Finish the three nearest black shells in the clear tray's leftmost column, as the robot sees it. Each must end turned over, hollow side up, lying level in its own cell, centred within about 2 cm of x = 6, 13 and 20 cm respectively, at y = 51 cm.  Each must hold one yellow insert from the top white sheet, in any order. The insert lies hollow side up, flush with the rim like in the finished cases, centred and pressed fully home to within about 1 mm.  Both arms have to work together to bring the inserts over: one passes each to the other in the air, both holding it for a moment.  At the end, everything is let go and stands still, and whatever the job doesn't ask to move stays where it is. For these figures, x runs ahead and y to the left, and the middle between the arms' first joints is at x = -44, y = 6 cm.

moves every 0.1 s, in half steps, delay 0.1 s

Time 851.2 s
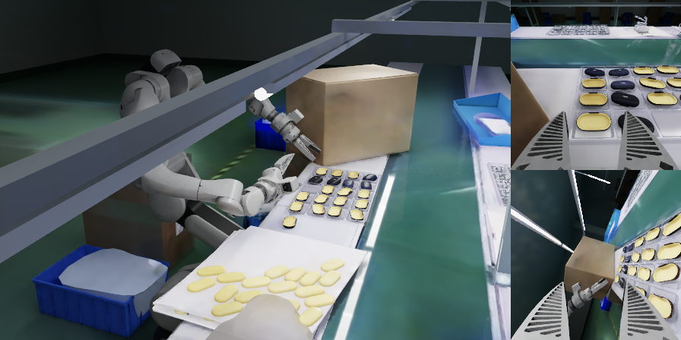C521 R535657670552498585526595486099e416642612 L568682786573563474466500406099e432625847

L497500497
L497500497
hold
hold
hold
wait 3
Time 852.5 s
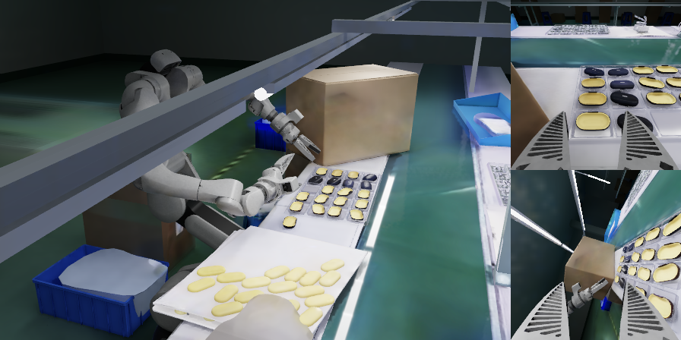C521 R535657670552498585526595486099e416642612 L568682785573563474466500406099e431625847

hold
hold
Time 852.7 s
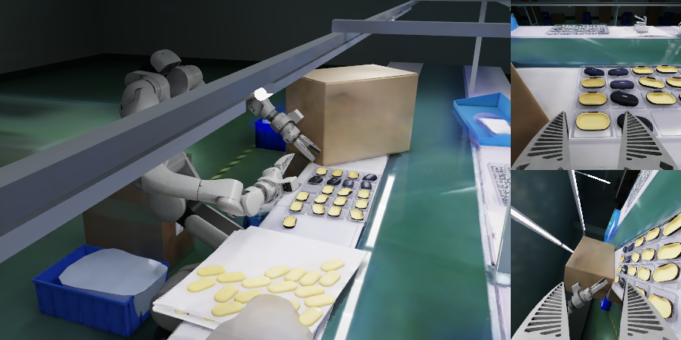C521 R535657670552498585526595486099e416642612 L568682785573563474466500406099e431625847

done
